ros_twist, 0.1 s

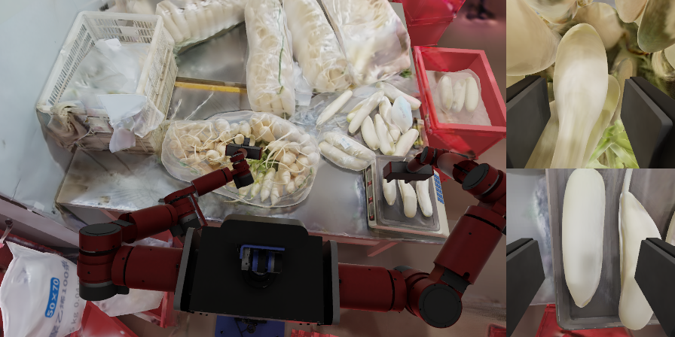R 465 -542 215, 17 -11 -98, -2 -99 11, 59. L 611 82 118, 63 -9 -77, -9 -100 4, 45. Camera -104 13 1317, 45 3 -89, 9 -100 1

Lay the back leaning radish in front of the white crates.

right_twist: {linear: {x: 0.000, y: 0.000, z: 0.000}, angular: {x: 0.00, y: 0.00, z: 0.00}}
right_gripper: {position: 0.057}
left_twist: {linear: {x: 0.011, y: -0.002, z: -0.012}, angular: {x: 0.00, y: 0.00, z: 0.00}}
left_gripper: {position: 0.045}
